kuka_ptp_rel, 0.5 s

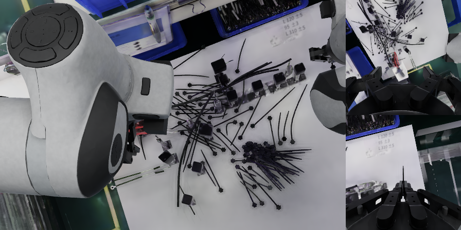R joints -3 19 13 -138 -14 168 -31, 534 -123 73, 21 5 -98, 15 -99 -2, 3. L joints -1 -41 0 -154 0 113 46, 330 229 312, 0 1 -100, -100 4 0, 85. Camera 174 49 955, 25 18 -95, 5 -98 -17

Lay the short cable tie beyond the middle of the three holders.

R: PTP_REL {A1 9.59, A2 5.94, A3 -1.25, A4 8.00, A5 0.45, A6 -1.43, A7 4.05}
R: GRIP(0.0)
